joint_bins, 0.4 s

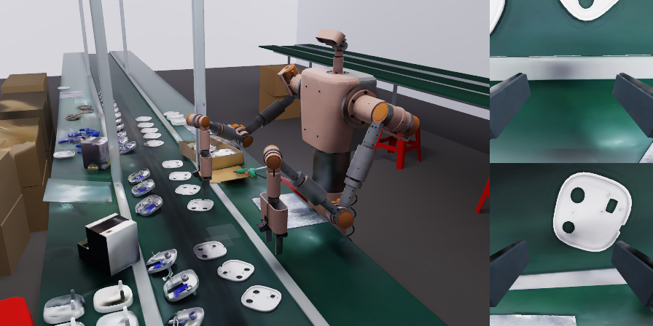R joints 149 -95 -113 -61 23 114 37, 527 -132 69, 3 8 -100, -17 -98 -8, 78. L joints -114 -86 104 -110 -12 133 -18, 448 410 77, -2 1 -100, -2 -100 -1, 78. Camera 991 1612 843, -32 -88 -34, -94 34 0

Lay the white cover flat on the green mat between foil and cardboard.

148 125 106 158 142 122 136 255 128 128 128 128 128 128 128 255
